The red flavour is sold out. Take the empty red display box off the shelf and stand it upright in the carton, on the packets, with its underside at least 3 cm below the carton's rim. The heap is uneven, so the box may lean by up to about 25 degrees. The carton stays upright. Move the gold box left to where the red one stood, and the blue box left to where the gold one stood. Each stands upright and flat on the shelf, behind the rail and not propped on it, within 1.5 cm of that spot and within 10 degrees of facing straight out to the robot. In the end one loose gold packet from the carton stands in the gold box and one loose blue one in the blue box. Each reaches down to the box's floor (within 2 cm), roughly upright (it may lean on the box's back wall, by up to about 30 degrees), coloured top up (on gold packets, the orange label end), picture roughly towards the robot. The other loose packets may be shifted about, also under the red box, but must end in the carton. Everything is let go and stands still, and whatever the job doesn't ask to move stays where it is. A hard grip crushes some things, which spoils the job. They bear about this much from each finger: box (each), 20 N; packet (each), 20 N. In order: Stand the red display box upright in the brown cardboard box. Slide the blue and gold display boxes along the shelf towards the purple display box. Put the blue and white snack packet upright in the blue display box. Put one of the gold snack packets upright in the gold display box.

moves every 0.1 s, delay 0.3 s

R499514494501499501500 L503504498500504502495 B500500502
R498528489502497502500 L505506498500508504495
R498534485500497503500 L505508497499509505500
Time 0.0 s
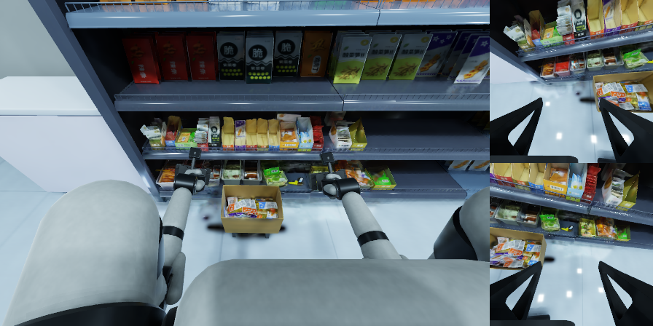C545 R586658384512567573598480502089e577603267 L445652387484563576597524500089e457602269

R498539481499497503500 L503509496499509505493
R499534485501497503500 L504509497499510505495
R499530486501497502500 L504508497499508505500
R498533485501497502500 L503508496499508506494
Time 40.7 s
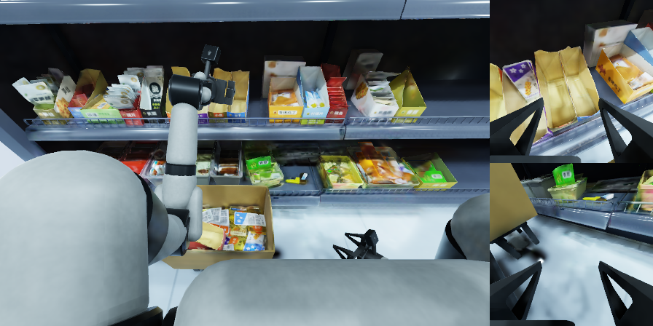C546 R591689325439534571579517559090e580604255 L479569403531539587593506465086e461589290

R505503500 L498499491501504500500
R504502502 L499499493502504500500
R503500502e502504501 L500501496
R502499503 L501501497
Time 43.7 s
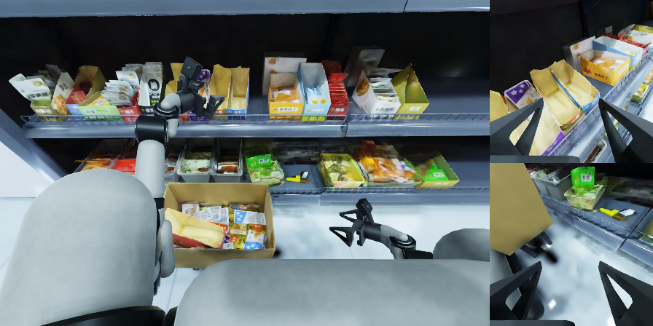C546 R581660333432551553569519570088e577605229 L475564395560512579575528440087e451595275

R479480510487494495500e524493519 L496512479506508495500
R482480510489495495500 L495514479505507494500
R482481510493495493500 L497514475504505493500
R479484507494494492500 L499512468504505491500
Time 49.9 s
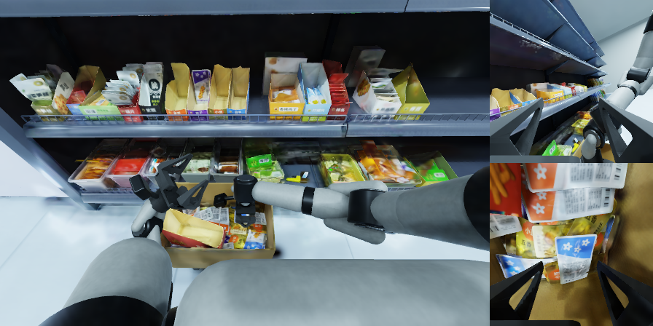C546 R500662338500600493501507600084e561577295 L472582330575447540556517419087e458605223

R500506501
R498502502
R498500502500501500495
R499500501500501500495
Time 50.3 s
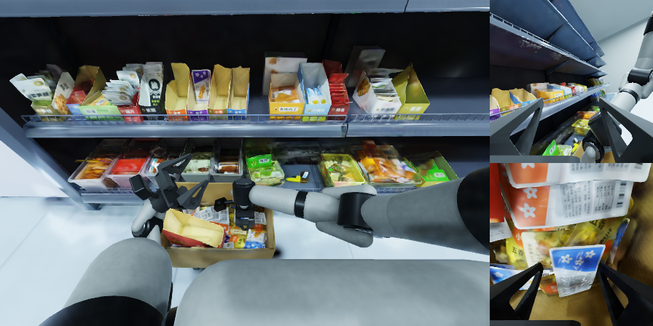C546 R500668337501599490501510599084e557579295 L472582330575447540556517419087e458605223

R500500501500501500492
R500500501500500500492
R501501501500500500492
R501501500500500500492
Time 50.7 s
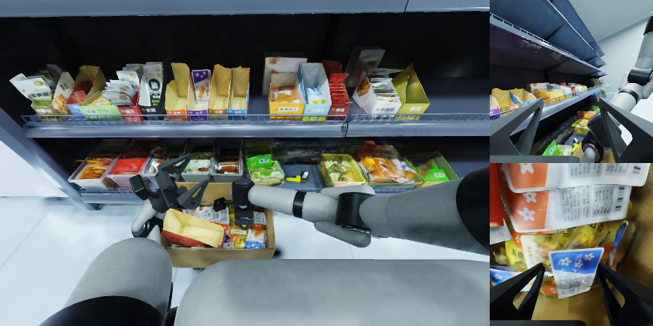C546 R499668338500600490501510600078e556579295 L472582330575447540556517419087e458605223

R501501500500500500492
R501501499500500500495
hold
hold
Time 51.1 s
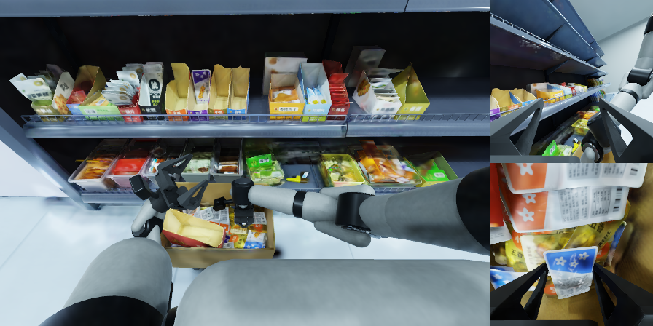C546 R499668338500600490501510600066e556579295 L472582330575447540556517419087e458605223

hold
hold
R501502500500500500495
R501502500500500500495
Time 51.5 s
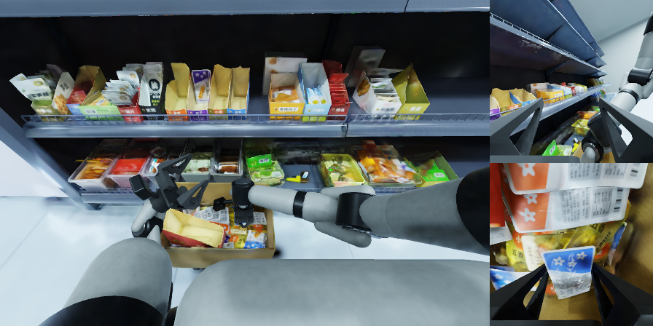C546 R498668338500600491500509600063e556579295 L472582330575447540556517419087e458605223

R501502500500500500493
R501502501500500500494
R501502501500500500495
R500501501500501500495
R500501501500501500506
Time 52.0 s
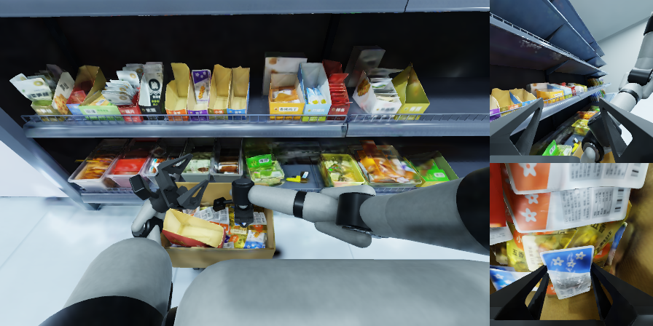C546 R498668338500600490500510600060e556579295 L472582330575447540556517419087e458605223

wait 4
R495491499
R491481497
R490465496501497503500
R491455495501493507500
R498449496502490509500
R504448495503490510500
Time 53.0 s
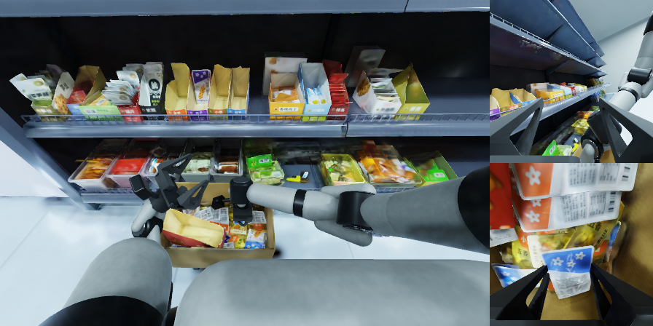C546 R497663338499600492501508600059e558577295 L472582330575447540556517419087e458605223

R505446494503489511500
R503446493502488511500
R502447497502489511500
R499448496501488512500
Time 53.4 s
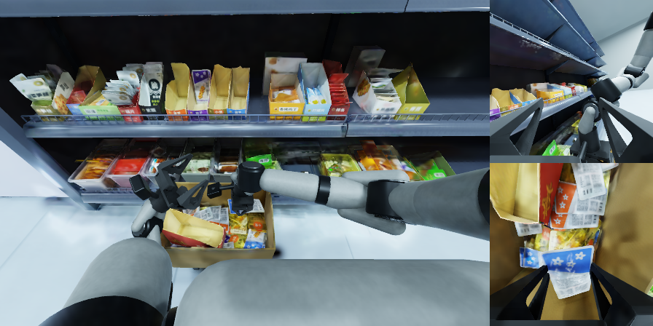C546 R494642337486599497488502599059e571571297 L472582330575447540556517419087e458605223

R497451496499487512500
R495454496497487513500e520486498
R493456498496487514500
R492456498497486513500
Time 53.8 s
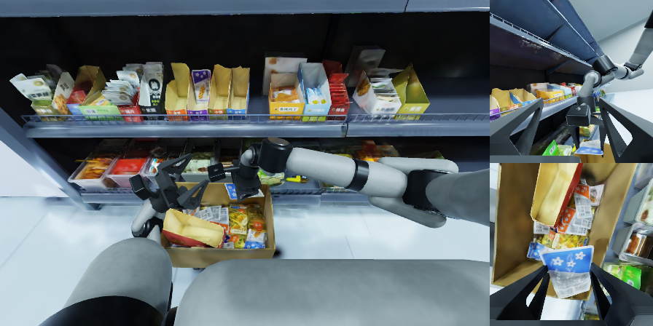C546 R493619338469595497474494596059e583564297 L472582330575447540556517419087e458605223

R491456497497486513500
R490456494496486514500
R490456496496486514500
R490458495496485514500
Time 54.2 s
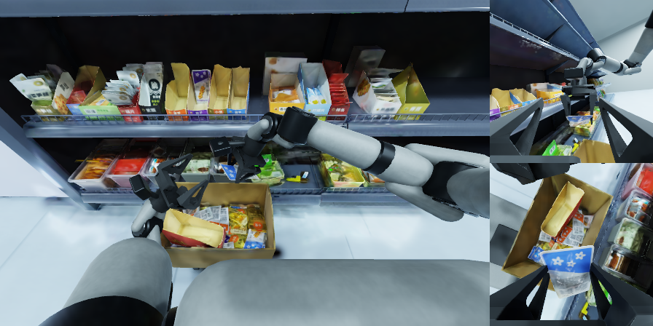C546 R490599340452587489459489591059e589560296 L472582330575447540556517419087e458605223

R492477493497490508500
R495494492498496502500e499497502
R497504490498497500500e500497501
R498502494
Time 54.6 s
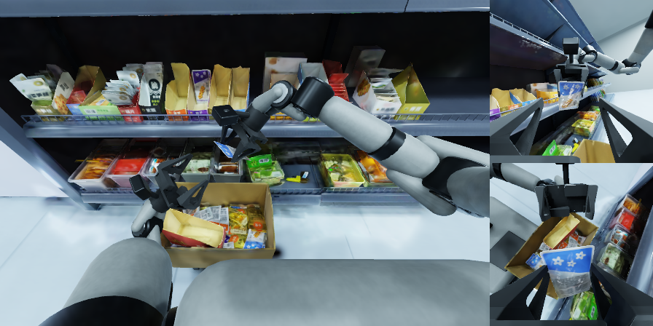C546 R487581342439576479448481583059e589560297 L472582330575447540556517419087e458605223

R500502499
R499501497
R499501497
R499501498
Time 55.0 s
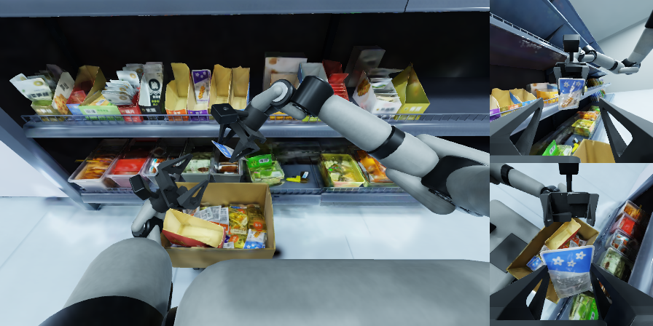C546 R486581340438575476446482582059e589559297 L472582330575447540556517419087e458605223

R500502498
R500502498
R500502499
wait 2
L514491506501497498495
L528481513503494496495
L533475513504495496492
L525478513504495497494
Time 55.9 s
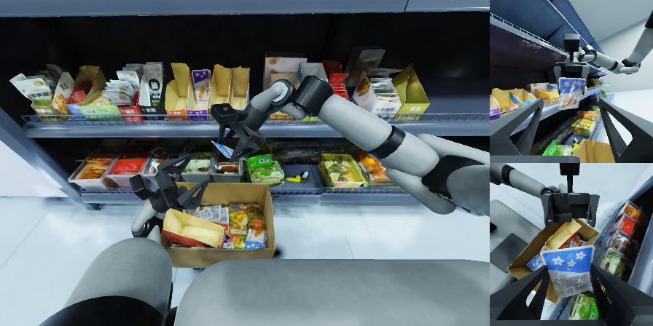C546 R486581339438575475446482582059e589559297 L472582330575447540556517419087e458605223

L519481512503497499492
L516484510502499500495
L508491506
L503497503e495501502
